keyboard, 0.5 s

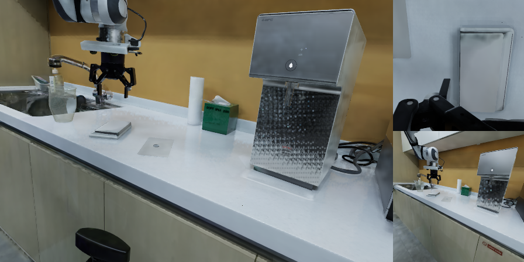R -274 134 821, 0 100 1, -100 0 4, 84. Camera 268, 3 27 96, 100 -9 0

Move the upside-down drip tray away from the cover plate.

> s1
